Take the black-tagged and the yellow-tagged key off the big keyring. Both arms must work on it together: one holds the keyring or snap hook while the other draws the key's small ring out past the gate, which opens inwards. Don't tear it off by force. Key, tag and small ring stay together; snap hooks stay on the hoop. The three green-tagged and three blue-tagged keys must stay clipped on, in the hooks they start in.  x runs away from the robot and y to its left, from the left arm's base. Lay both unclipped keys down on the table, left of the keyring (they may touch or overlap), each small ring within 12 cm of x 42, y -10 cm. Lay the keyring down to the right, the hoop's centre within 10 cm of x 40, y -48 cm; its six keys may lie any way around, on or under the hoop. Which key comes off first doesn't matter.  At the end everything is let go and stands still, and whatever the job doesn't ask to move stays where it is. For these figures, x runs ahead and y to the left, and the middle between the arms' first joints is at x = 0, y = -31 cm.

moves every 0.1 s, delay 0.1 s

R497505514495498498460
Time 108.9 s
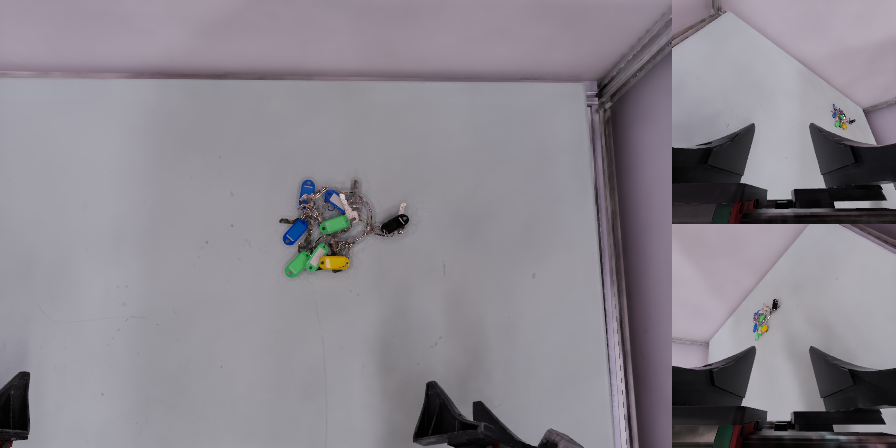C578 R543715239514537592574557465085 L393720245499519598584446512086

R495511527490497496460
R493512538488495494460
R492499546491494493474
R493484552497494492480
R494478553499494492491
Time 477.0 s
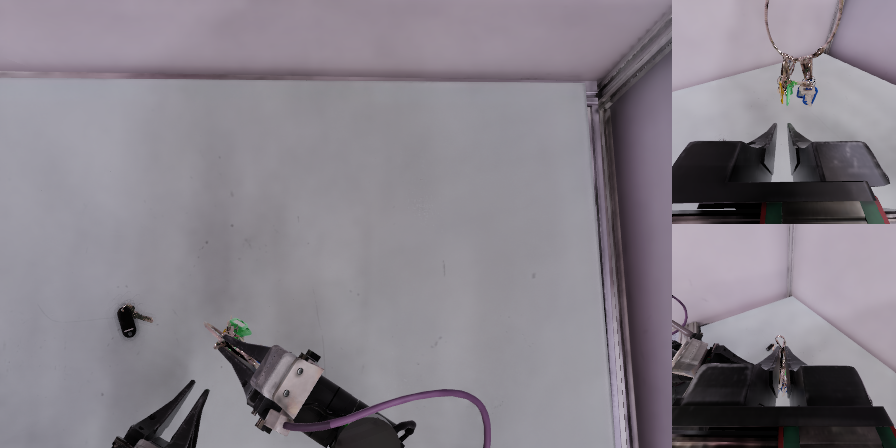C578 R472680256418502558558501582007 L460716240547503588588501453016

L500493500502500497500
L500494500
L500496500
L500497500
hold
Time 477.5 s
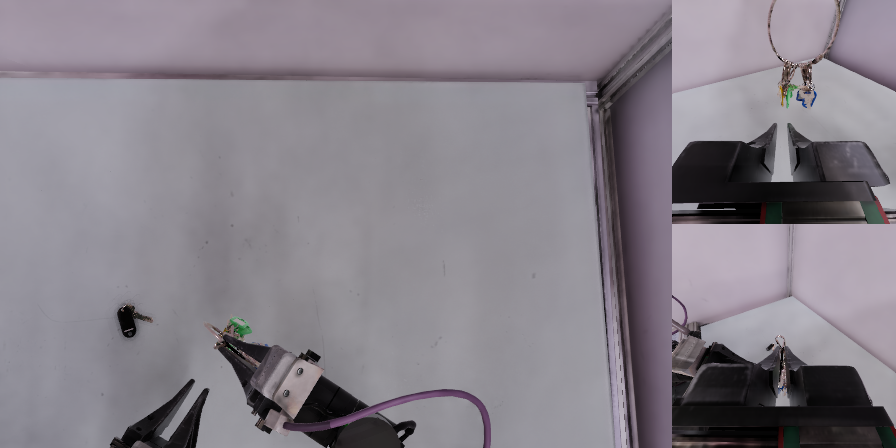C578 R472680256418502558558501582007 L460714240547501588588500453016

hold
hold
hold
hold
hold
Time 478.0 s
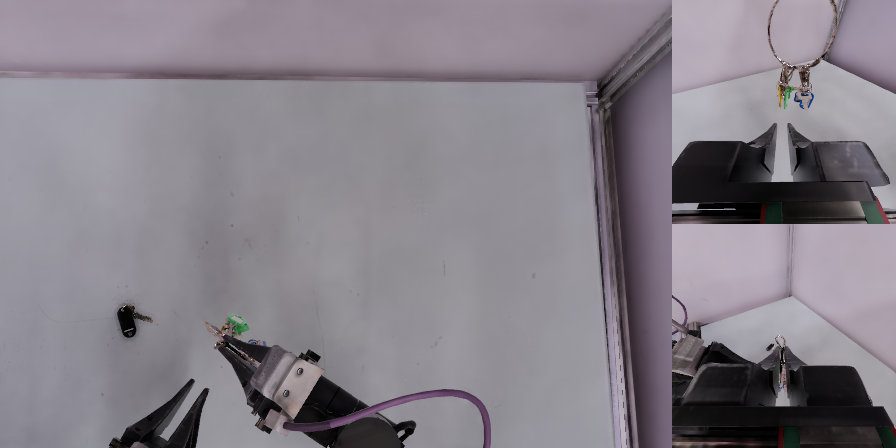C578 R472680256418502558558501582007 L460713240547500588588499453016

hold
hold
hold
hold
hold
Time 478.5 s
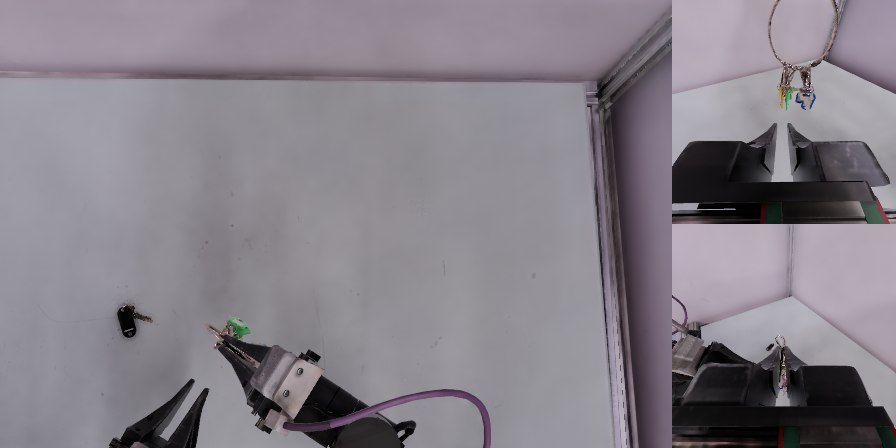C578 R472680256418502558558501582007 L460713240547500588588499453016

hold
hold
hold
hold
hold
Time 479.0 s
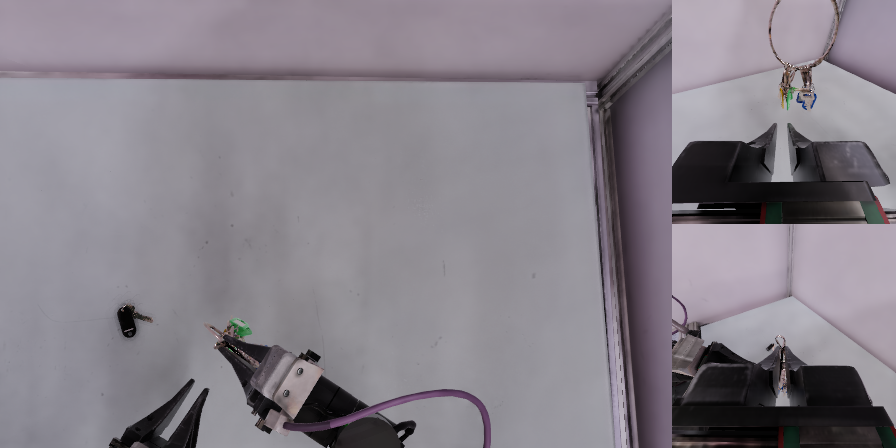C578 R472680256418502558558501582007 L460713240547500588588499453016

hold
hold
hold
hold
hold
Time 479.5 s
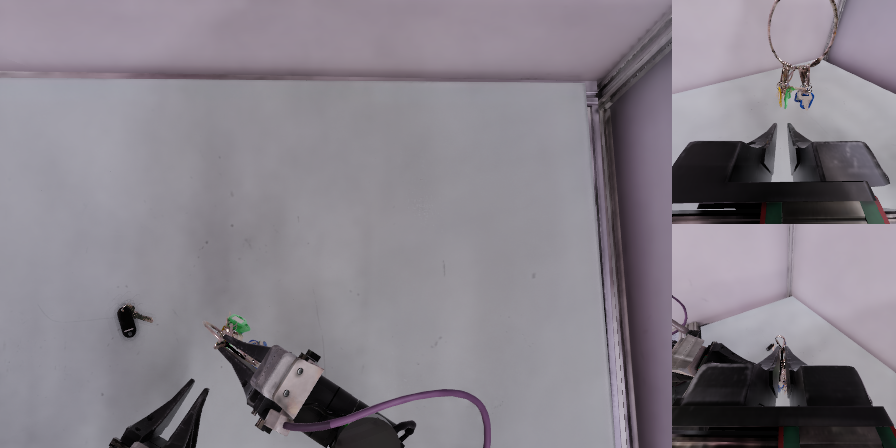C578 R472680256418502558558501582007 L460713240547500588588499453016

hold
hold
hold
hold
hold
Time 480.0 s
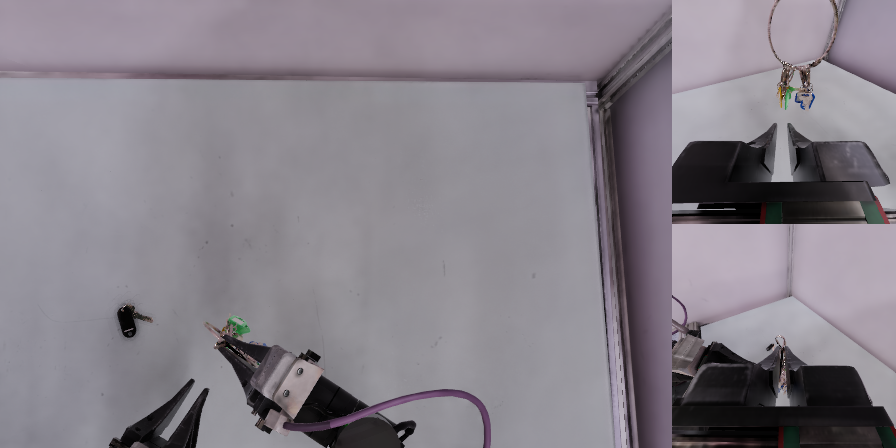C578 R472680256418502558558501582007 L460713240547500588588499453016

hold
hold
hold
hold
hold
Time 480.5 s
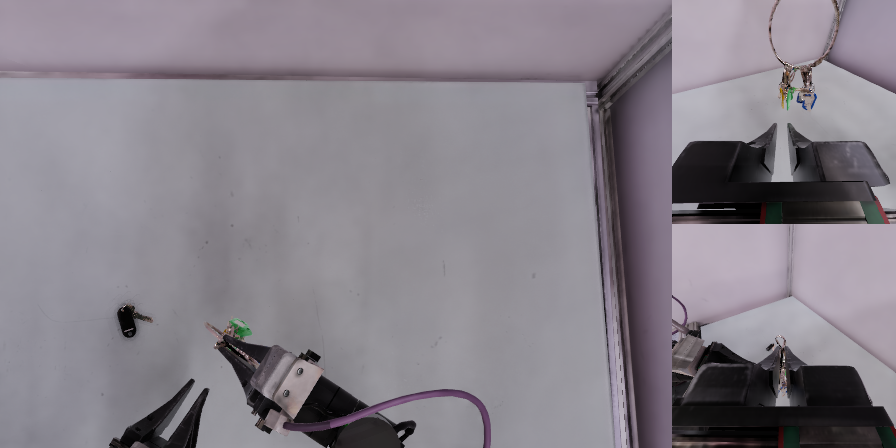C578 R472680256418502558558501582007 L460714240547500588588499453016

hold
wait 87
L502503507505498498500
L504507513510496495500
L505507512510497496500
L504505513512496495500
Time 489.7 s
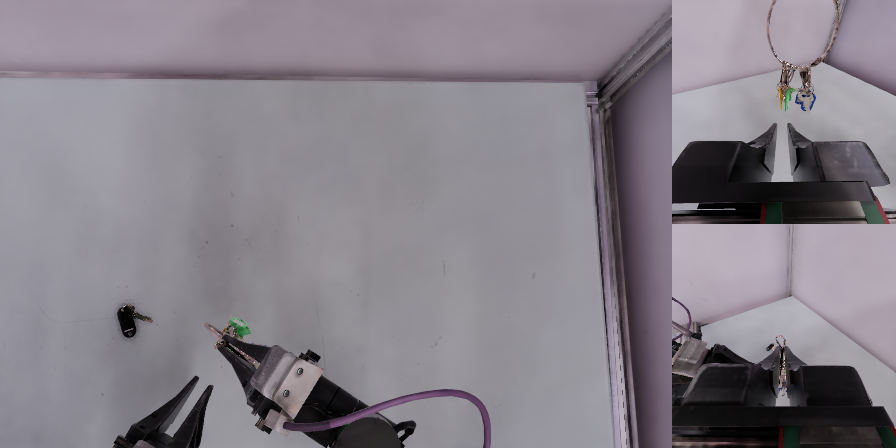C578 R472680256418502558558501582007 L462717242546498589589500454016

L502489514513496493500
L501483512512496492500
L500485510508497495500
L500482508507497495500
L500485508505498496500
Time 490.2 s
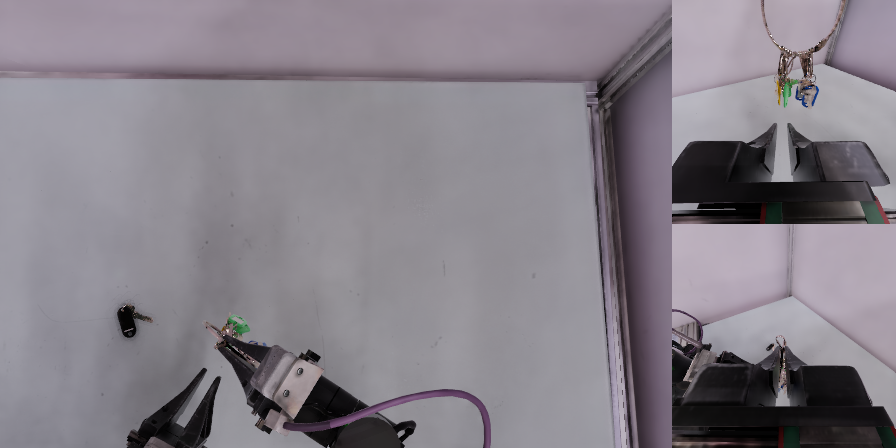C578 R472680256418502558558501582007 L463720244545491589589501455016

L500488507504498497500
L501491507504498498500
L501492506503498498500
L501495504
L500498502
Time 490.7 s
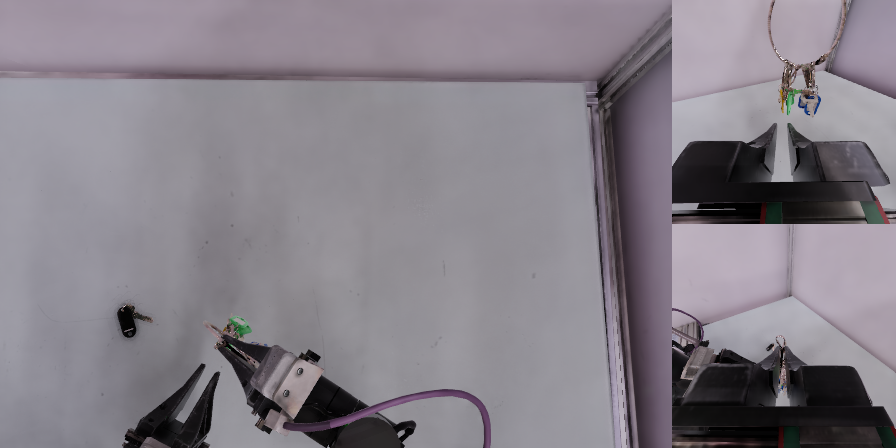C578 R472680256418502558558501582007 L463717245543487589590500457016

L500497501
L500496500
L500495500
L500495500
L500495500
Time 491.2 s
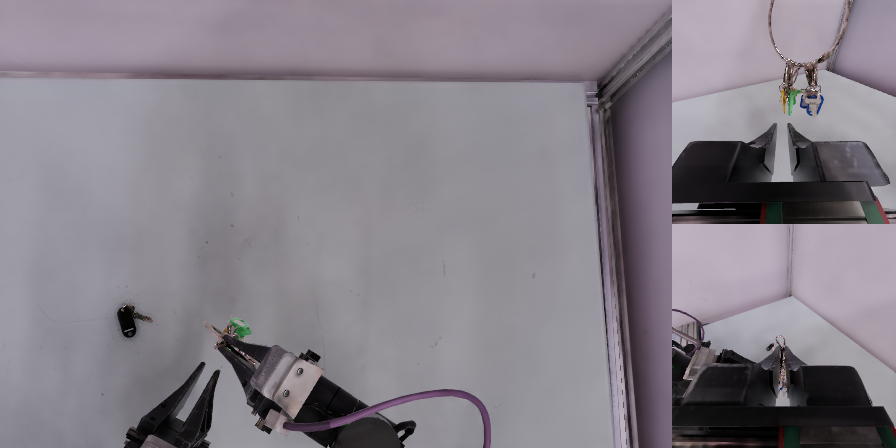C578 R472680256418502558558501582007 L463718246542487590590501457016

L500495500
L500495500
L500495500
L500495500
L500495500
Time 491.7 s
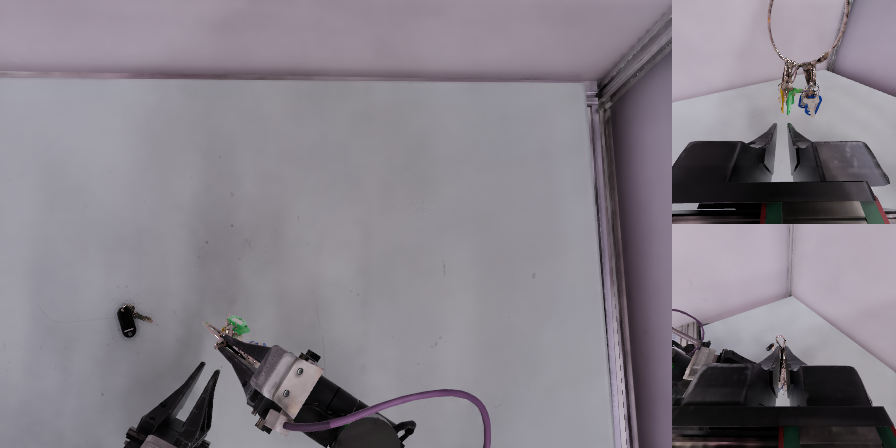C578 R472680256418502558558501582007 L463718246542487590590501457016

L500495500
L500495500
L500495500
L500495500
L500495500
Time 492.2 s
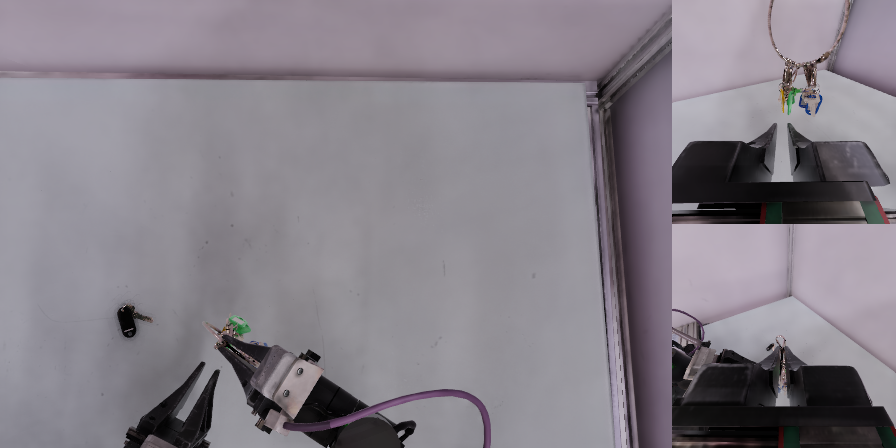C578 R472680256418502558558501582007 L463718246542487590590501457016

L500495500
L500495500
L500495500
L500495499
L500495499
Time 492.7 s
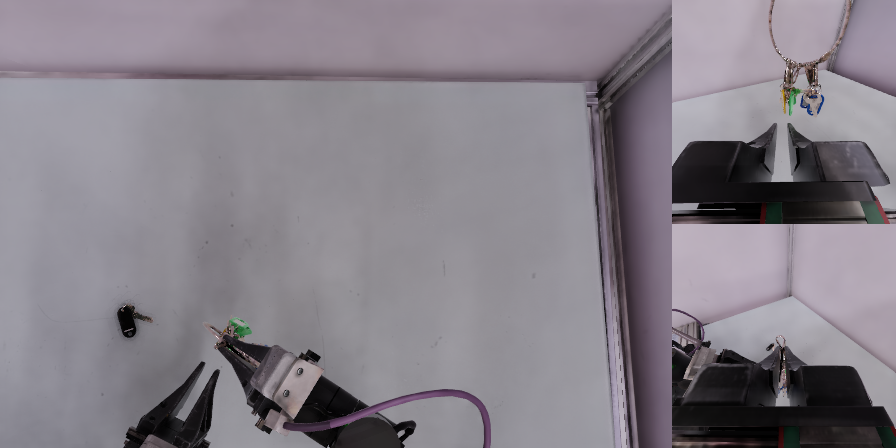C578 R472680256418502558558501582007 L463718246542487590591501457016

L500495500
L500495499
L501495499
L500495499
L500495500
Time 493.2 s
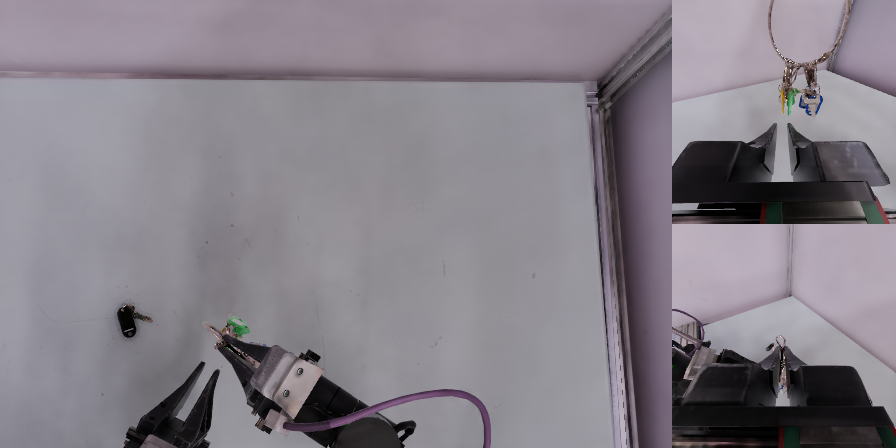C578 R472680256418502558558501582007 L463718246542487590591501457016

L501495499
L500496499
L500495500
L500495500
L500496500
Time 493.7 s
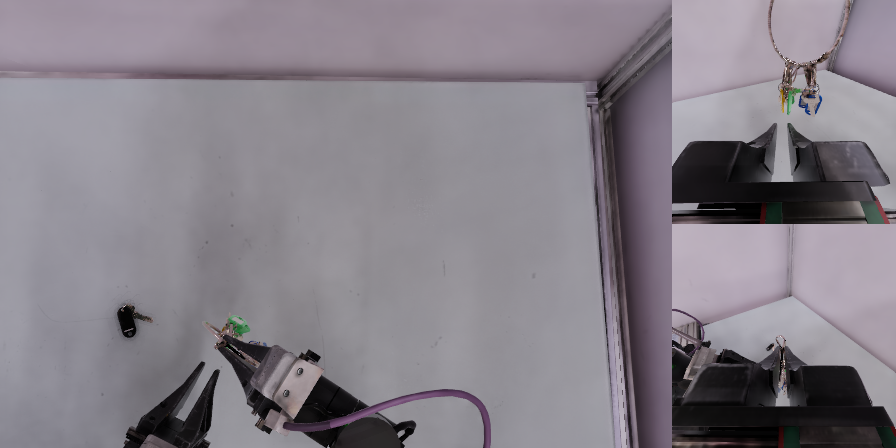C578 R472680256418502558558501582007 L463718246542487590591501458016

L500495500
L500495500
L500496500
L500495500
L500495500
L500495500
L500495500
L500495500
L500496500
L500496500
L500495500
L500495500
L500495500
L500496500
L500496500
L500496500
L500495500
L500496500
L500495500
L500495500
L500496500
L500495500
L500496500
L500496500
L500495500
L500496500
L500496500
L500495500
L500495500
L500496500
L500495500
L500495500
L500496500
L500495500
L500496500
L500495500
L500496500
L500495500
L500495500
L500496500
L500495500
L500496500
L500495500
L500496500
L500495500
L500495500
L500496500
L500495500
L500495500
L500496500
L500495500
L500495500
L500495500
L500495500
L500495500
L500496500
L500496500
L500496500
L501495505
L502495510500499498500
L503495516
L503499517498499499500
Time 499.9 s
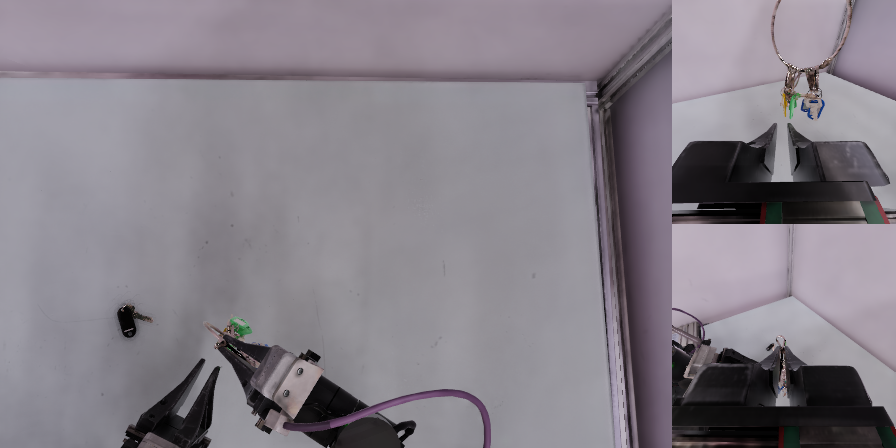C578 R472680256418502558558501582007 L463716248541485590591499459016

L503506512497500501500
L505512507496501504500
L506517505495502506500
L507518506495503506500
L507518507495503507500
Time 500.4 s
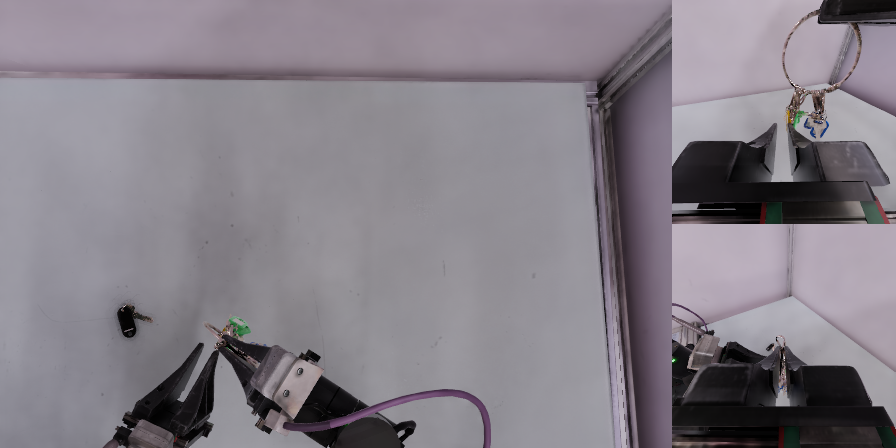C578 R472680256418502558558501582007 L463711252537480591592495461016

L507520507494503507500
L508520507494503508500
L508521507493503508500
L508524507493502509500
L507527505492502510500
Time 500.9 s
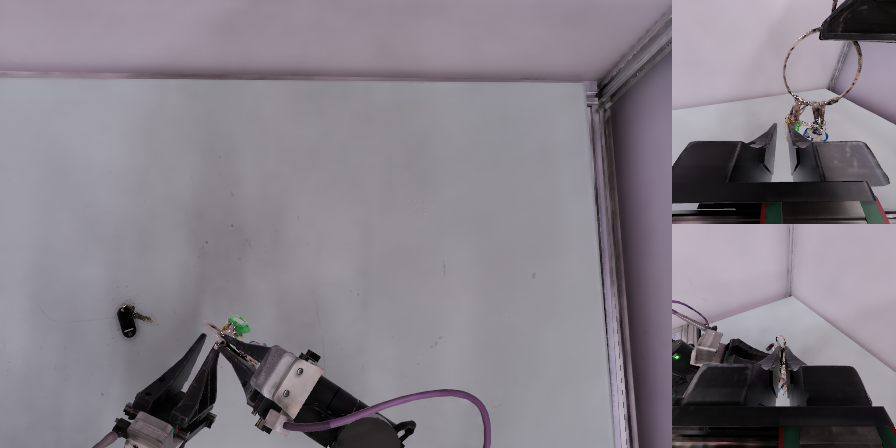C578 R472680256418502558558501582007 L465708255537477590592493461016

L506531503492503511500
L505531501491503511500
L505531501491503511500
L504531501491502511500
L504531501491502512500
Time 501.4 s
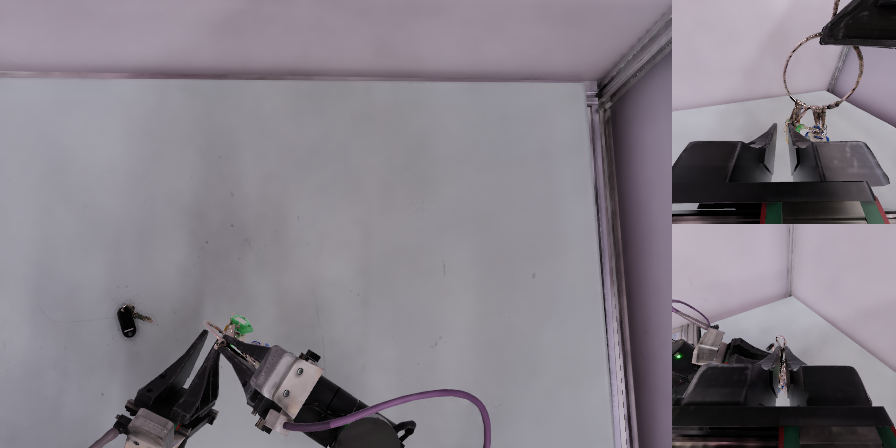C578 R472680256418502558558501582007 L465707256537477590592492461016

L504531501491502512500
L503531501491501512500
L503531501491501511500
L502531501491500511500
L502529501492500511500
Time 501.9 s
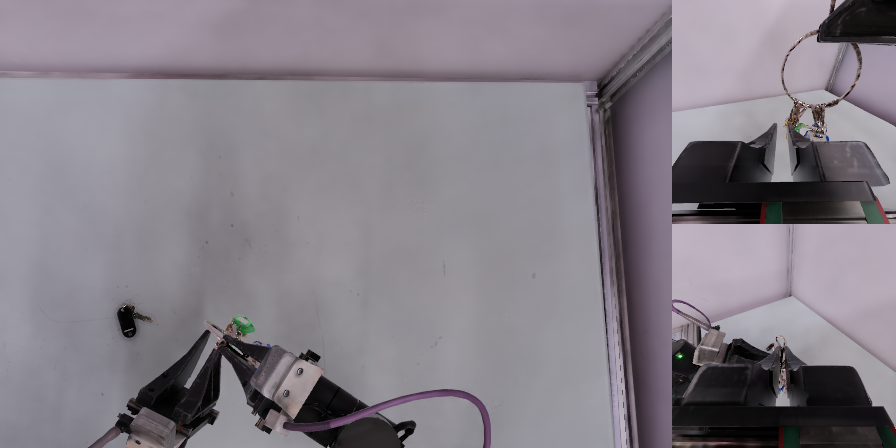C578 R472680256418502558558501582007 L466708256538477589591493459016

L501525501493500510500
L501520500494500508500
L500516500495500506500
L500512500496500505500
L499507500498500503500
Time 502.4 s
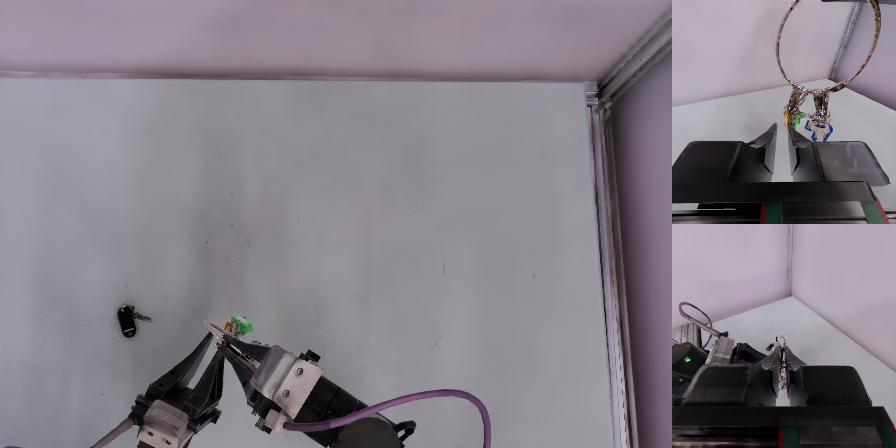C578 R472680256418502558558501582007 L466714256540485590591497459016

L500502500
hold
L499497500
L499497500
L499497500
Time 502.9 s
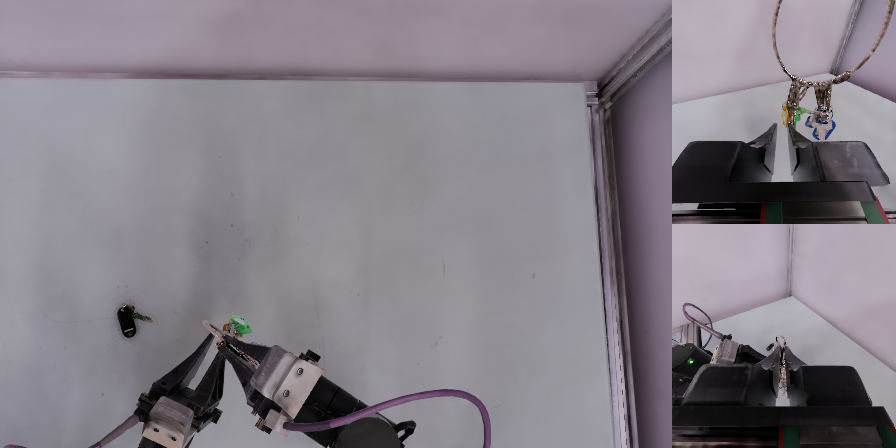C578 R472680256418502558558501582007 L466716256541488591591499459016

L499497500
L499497500
L499497500
L500497500
L500497500
L501496501
L501495503
L502495504501500499495
L502494504501500499495
L503495503500500499485
L502497502500500500489
L502498501500500500495
L502499501
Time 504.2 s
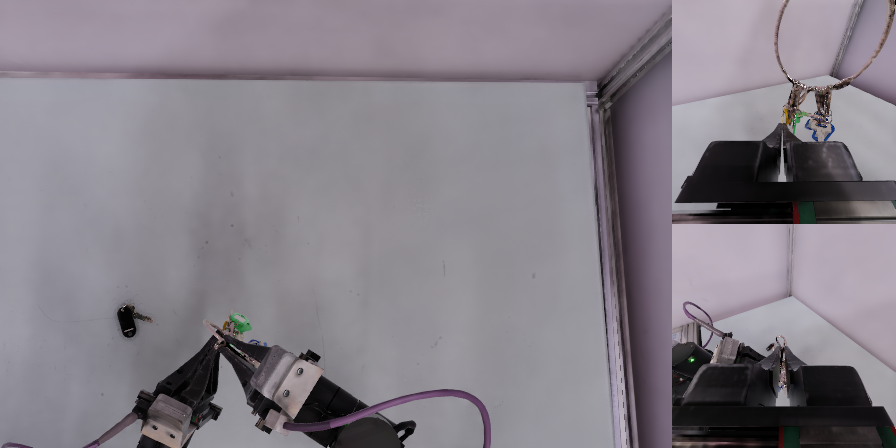C578 R472680256418502558558501582007 L466715257540487591591498459000

L502499501
hold
hold
hold
hold
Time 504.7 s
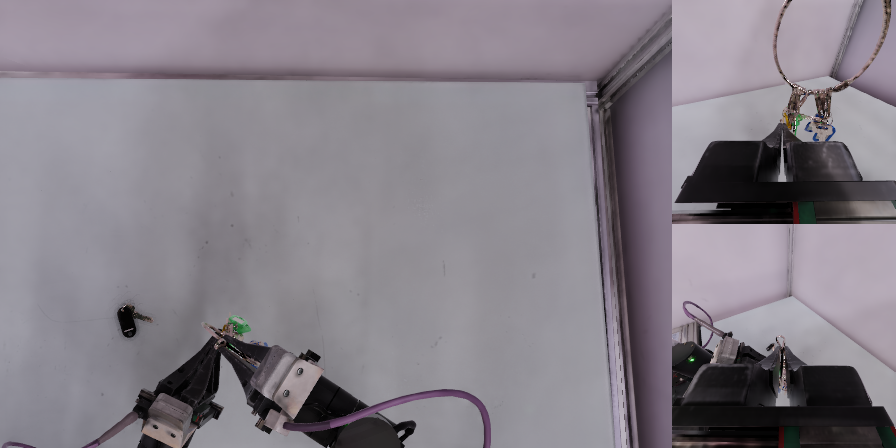C578 R472680256418502558558501582007 L467714257540487591591498459000

hold
hold
hold
hold
hold
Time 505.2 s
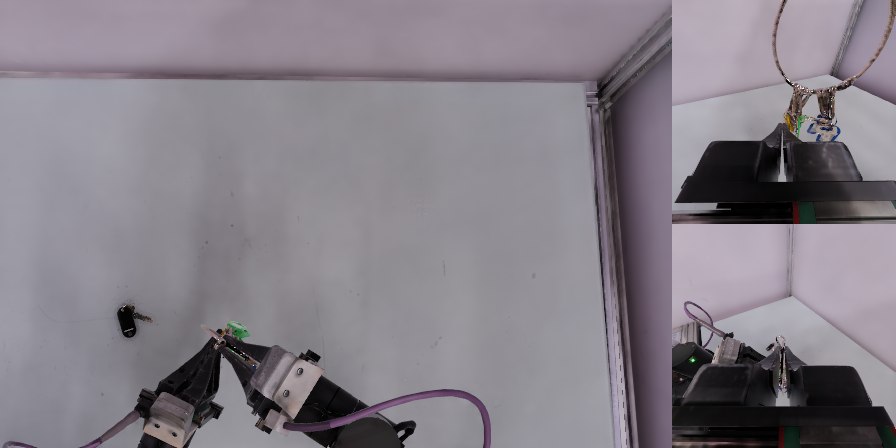C578 R472680256418502558558501582007 L467715257540488591591499459000

hold
hold
hold
hold
hold
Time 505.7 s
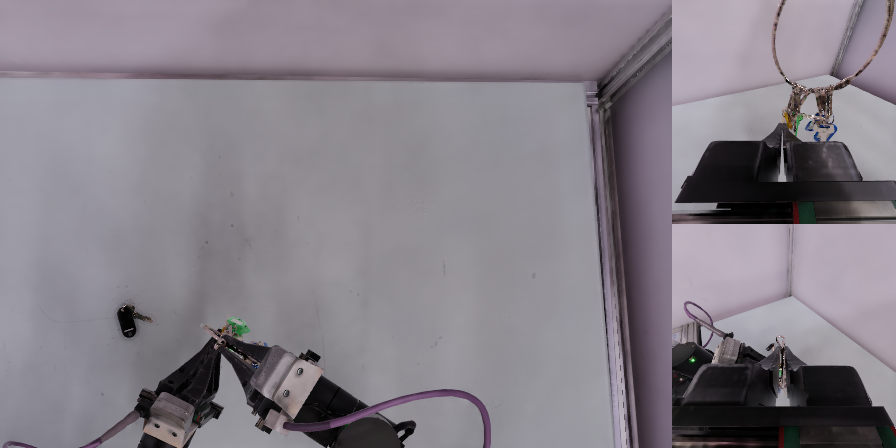C578 R472680256418502558558501582007 L467715257540488591591499459000

hold
hold
hold
hold
hold
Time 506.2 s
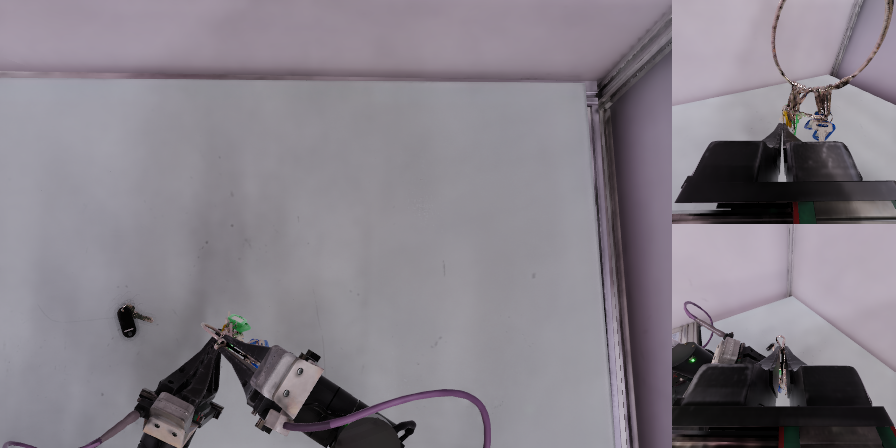C578 R472680256418502558558501582007 L467715257540488591591499459000

hold
hold
hold
hold
hold
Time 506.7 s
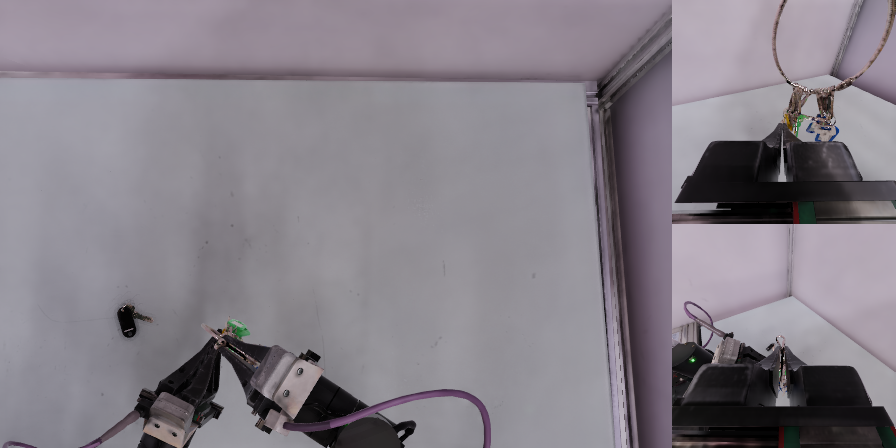C578 R472680256418502558558501582007 L467715257540488591591499459000

hold
hold
hold
hold
hold
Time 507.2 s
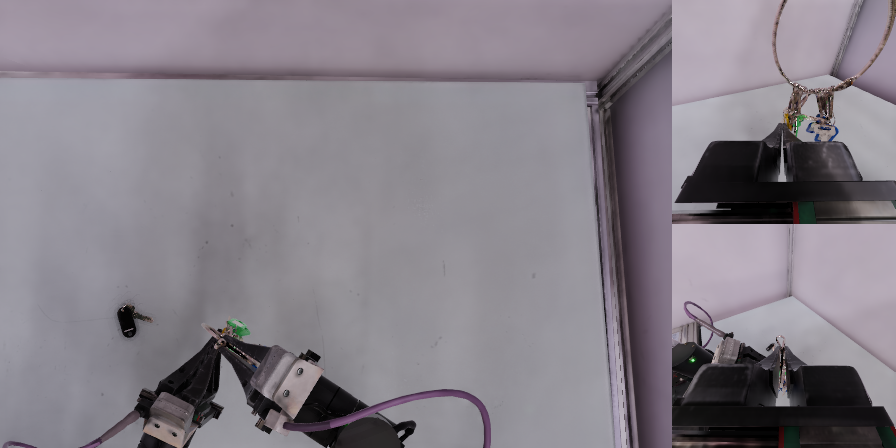C578 R472680256418502558558501582007 L467715257540488591591499459000

hold
hold
hold
hold
hold
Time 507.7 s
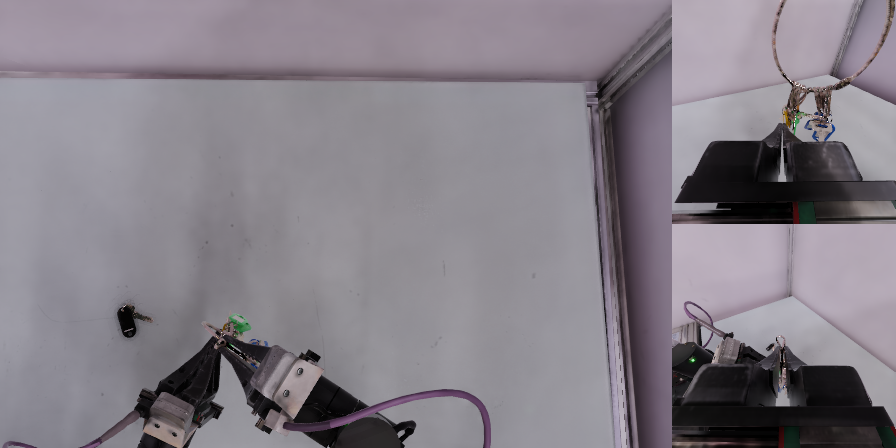C578 R472680256418502558558501582007 L467715257540488591591499459000

hold
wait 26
L497501495
L496502492
L495503491
L492507490
